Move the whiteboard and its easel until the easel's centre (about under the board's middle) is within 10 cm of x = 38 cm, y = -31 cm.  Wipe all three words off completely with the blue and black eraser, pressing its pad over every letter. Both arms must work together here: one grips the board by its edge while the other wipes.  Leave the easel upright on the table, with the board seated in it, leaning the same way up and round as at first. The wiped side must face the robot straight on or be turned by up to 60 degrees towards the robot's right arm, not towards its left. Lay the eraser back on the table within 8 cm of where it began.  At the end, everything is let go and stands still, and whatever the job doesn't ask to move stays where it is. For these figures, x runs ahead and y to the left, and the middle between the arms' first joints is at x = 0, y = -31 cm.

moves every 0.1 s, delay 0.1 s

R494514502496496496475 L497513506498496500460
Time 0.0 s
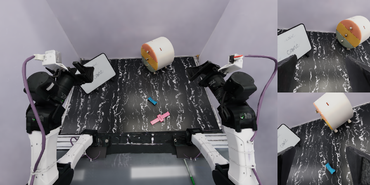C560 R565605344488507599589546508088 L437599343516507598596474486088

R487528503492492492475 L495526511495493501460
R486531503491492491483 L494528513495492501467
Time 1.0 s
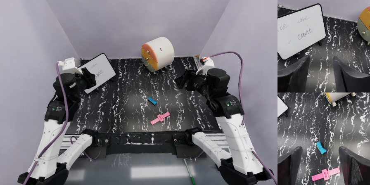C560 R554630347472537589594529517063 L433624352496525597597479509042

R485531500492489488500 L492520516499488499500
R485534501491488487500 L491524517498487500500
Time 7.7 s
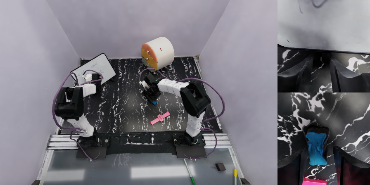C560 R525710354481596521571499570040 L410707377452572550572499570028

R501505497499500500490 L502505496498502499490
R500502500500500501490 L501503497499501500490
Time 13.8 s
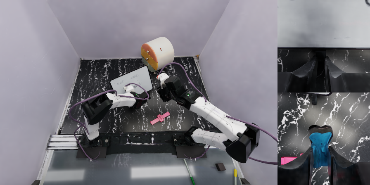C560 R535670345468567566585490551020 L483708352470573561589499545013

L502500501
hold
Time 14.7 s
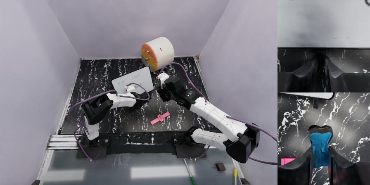C560 R535670346468567567585490551020 L484708352471574561591500542017

R499500500501500501490 L502489492500501498532
R498499500503501502490 L506479487502501496500
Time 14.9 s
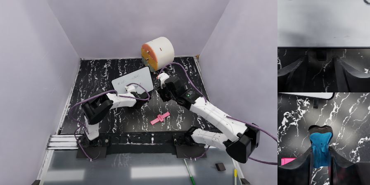C560 R535670346468567567585490551020 L484708351471574561591501542048

R497499501505502503490 L507471484504504494500
R496497503506503503490 L505464483506505491500
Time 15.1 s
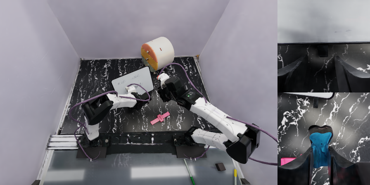C560 R536670345468566567586490551020 L485707349472574561592503539049

R494495504507503504490 L492465488507508488500
R493494505508503504490 L481472491508511486500
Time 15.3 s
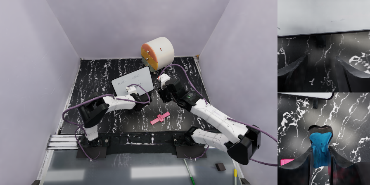C560 R535670345468564570586490550020 L485701345478574564594499534049

R493494505508503505490 L475478494509515484500
R494493505508503505490 L477479500511517481500
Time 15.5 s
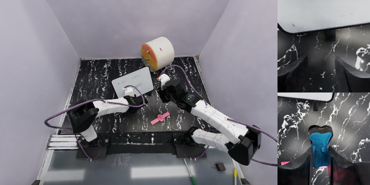C560 R535670345467562572587489549020 L479699341486574566597495526049

R492492506508504505490 L480477505512518479500
R491492506509504505490 L484476507512520479500
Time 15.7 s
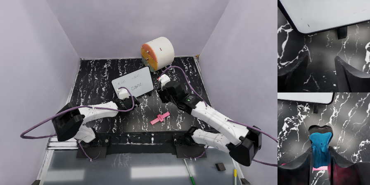C560 R534670346467559574587490547020 L472698340497573569598488518049

R487491507509504505490 L486475506512522479500
R486490508508504505490 L487476505513523479500
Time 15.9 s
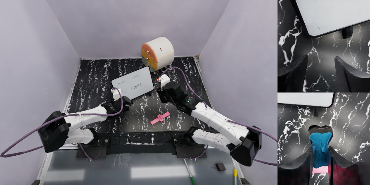C560 R533670346467556576588489546020 L468695340508570571597479509049

R483487509508504505490 L486477502512525479500
R481487510508504505490 L487477500513526480500
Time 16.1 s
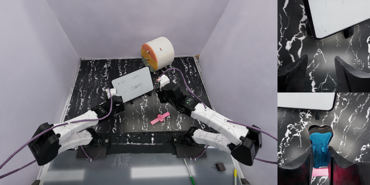C560 R531668346466552578589490545020 L462694340520566572596471500049

R479489511507504505490 L488476499513528480500
R478489512507505504490 L490477496513530481500
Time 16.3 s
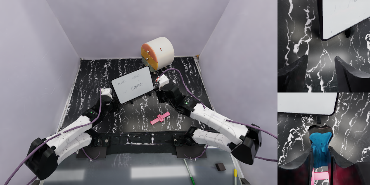C560 R529667347466550580589490545020 L458692341528562573594465494049

R478487512508505505490 L495480498513531481500
R478483512508505505490 L501482500513533481500
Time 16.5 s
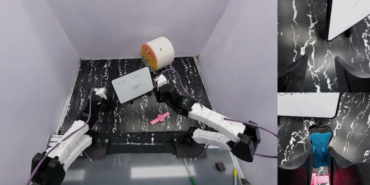C560 R526668348467548581589489543020 L451689342540555573589457483049

R477479513509505507490 L509486504514535481500
R477478514509505507490 L512487509516535481500
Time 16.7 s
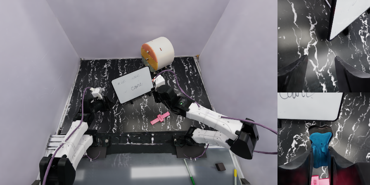C560 R523667348467546583590489542020 L450690343552551568583451474049

R475477514510505507490 L512485513518534480500
R475476513510505507490 L509481516521532481500
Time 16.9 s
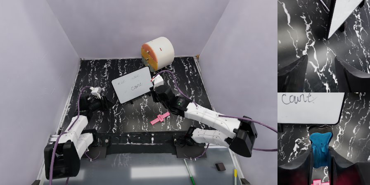C560 R521666350468543584591489541020 L451693344565546560574443464049

R476476513509504507490 L506475518523529482500
R479476512508504507490 L503469521525525484500
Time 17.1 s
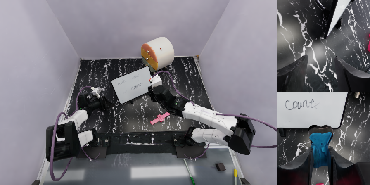C560 R518666350468540586591489540020 L451696345574541554566437458049

R481477512508504507490 L501469519524522487500
R485481509506503506490 L501474511520516490500
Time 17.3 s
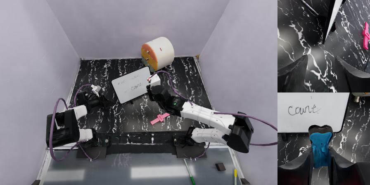C560 R516663352468537587592489538019 L451693349583529548554437445049

R486483508506503505490 L501478507516514491500
R486483507505503505490 L500481506513513491500
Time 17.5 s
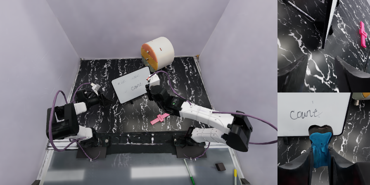C560 R515663352468535588592490537019 L452692350586524545549439438049

R484483507505503505490 L498484508511513490500
R483483507505502505490 L496486508510512490500
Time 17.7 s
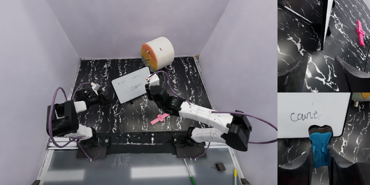C560 R514662353469534589593490537019 L451691352589520541544440433049

R485484507505502504490 L498487503508511490500
R488485506504502504490 L499487499506508492500
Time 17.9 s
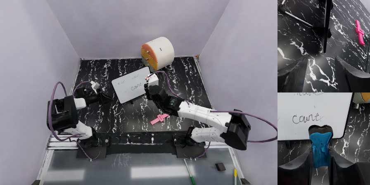C560 R513662353469533589593490536019 L451691354591518539541441430049

R490486506503502503490 L501486497505506493500
R492487505503502503490 L500487496503504494500
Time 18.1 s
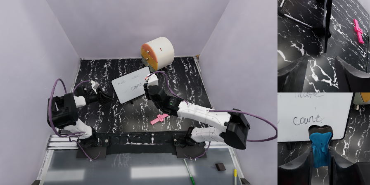C560 R512661353469532590593490536019 L451691354592515536538442428049

R492488504503501503490 L500487497502503494500
R492489504502501503490 L499488498502503494500
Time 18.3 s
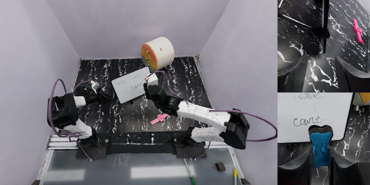C560 R512661354469531590593490535019 L451691354592515535537442427049

R492490503502501503490 L499487499502502495500
R493491503502501502490 L499489499502502495500
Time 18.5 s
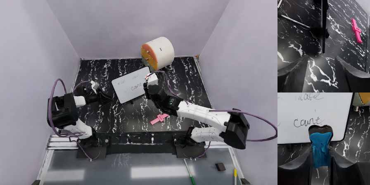C560 R511660354469530590593491535019 L451690354593513535535442426049

R496494502 L500492499501502497500
R499497501 L501494499
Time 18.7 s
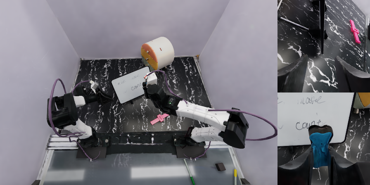C560 R510658354469529591593491535019 L451689353593510534533442426049

L500496500
hold
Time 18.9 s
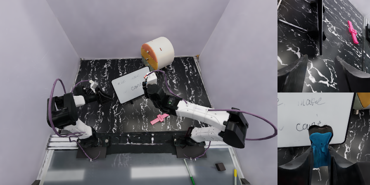C560 R510658355470528591594491534019 L451688354594509533532442425049

hold
hold
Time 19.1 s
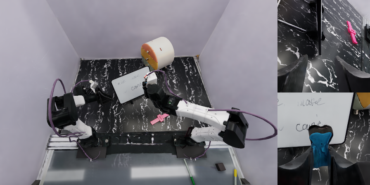C560 R510658355470528591594491534019 L451688353594509533532441426049

hold
hold
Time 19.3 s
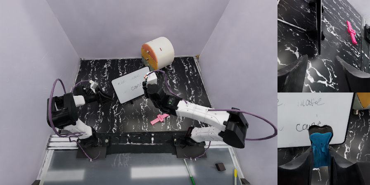C560 R510658355470528591594491534019 L451688353594509533532441426049

hold
R488502498 L513500507502499501500
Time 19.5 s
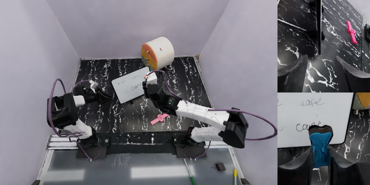C560 R510658355470528591594491534019 L451688353594509533532441426049

R478504495500499501490 L525501511502498502500
R478504495 L525502510502498502500
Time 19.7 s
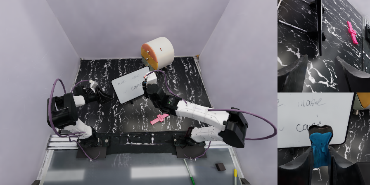C560 R507658354469528591593491535019 L453688353594509533531443424049

R479505495 L526501515501496502500
R482502497502501501490 L520502519501494501500
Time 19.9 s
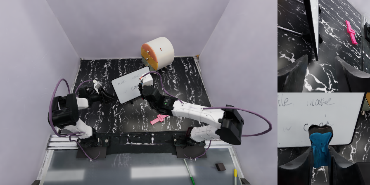C560 R503660353468529590593491536019 L458687354595509530530445422049

R480499498502501502490 L519505516499493501500
R486499498 L514506511498494501500
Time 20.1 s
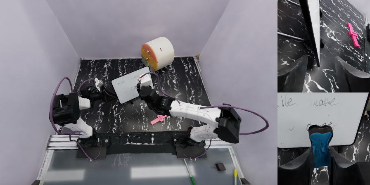C560 R501660352468528590593491536019 L460687356595509531531446422049

R490500499 L510505509498493501486
R492499500 L507507508497493500486
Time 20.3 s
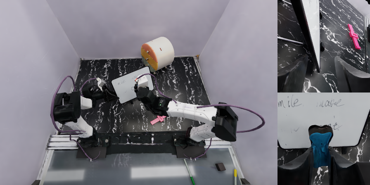C560 R498660352467528590593492536019 L462686357594509532531447421045

R491500499 L508508507496494500490
R490501498 L508510505495495500500
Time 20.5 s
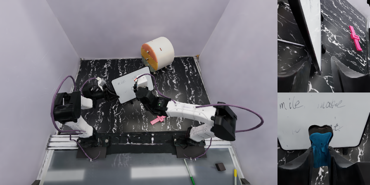C560 R496660352467527590593492536019 L463686358594509532532447421035

R492502499501501500490 L508509504496495500500
R492501499 L507509505496495500500
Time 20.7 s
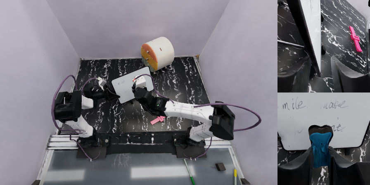C560 R495660351467527590593492536019 L464686359594509532532447422035

R493501499 L508509505496495500500
R495501499 L506509504496495501500
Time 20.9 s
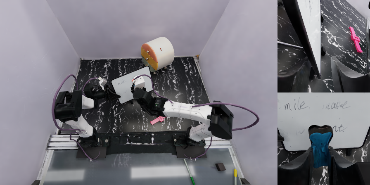C560 R493661351467527591593492536019 L465687359594509532532446422035

R498500500 L504508504497495501500
L502508504497495501500
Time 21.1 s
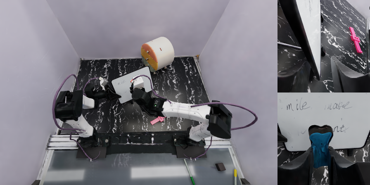C560 R492661351467527591593492536019 L466687359594509532532446422035

L501507503497495500465
L501507503497496500465
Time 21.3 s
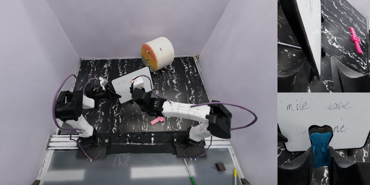C560 R492661351467526591593492536019 L466687359594509533532446422022

L502507503497496500479
L502506502498497500500
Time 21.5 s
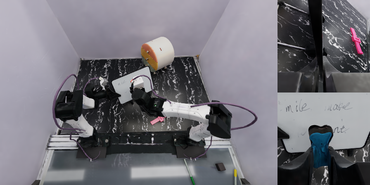C560 R492661351468526591593492535019 L466687360594510534533445424004

L501505501
L500504501
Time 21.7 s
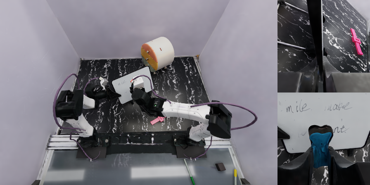C560 R493661351468526591593492535019 L466688360593510535534444424004

L500504500
L500503500
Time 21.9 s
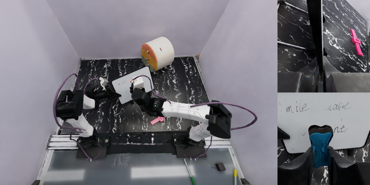C560 R493661351468526591593492535019 L466688360593509535534444424004

L500503500
L500503500
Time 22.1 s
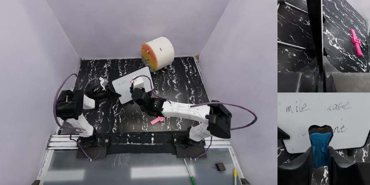C560 R493661351468526591593492535019 L466688360593509535534444424004

L500503500
L500503500
L500503500
L500503500
L500503500
L500503500
L500503500
L500503500
L500503500
R486503505500499501490 L500503500
R472506510 L500502500
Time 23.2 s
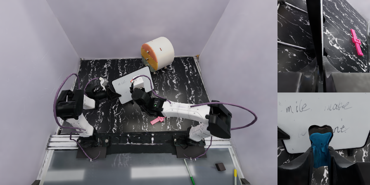C560 R492661351468526591593492535019 L466688360593509535534444424004

R460509514 L500502500
R468506510 L500502500
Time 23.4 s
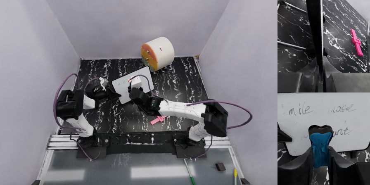C560 R486663354468527591593491535019 L466688360593509535534444424004

R469504509501498501490 L500502500
R467502510 L500502500
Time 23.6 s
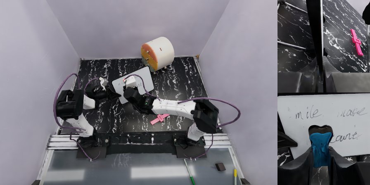C560 R482665355468527591593491536019 L466688360593509535534444424004

R459502514 L500502500
R469504510 L500502500
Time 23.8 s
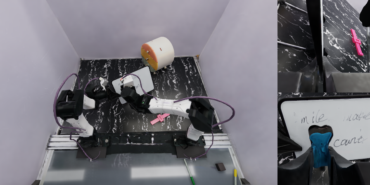C560 R477665357467526591593492536019 L466688360593509535534444424004

R471508510500498499490 L500502500
R471508512 L500502500
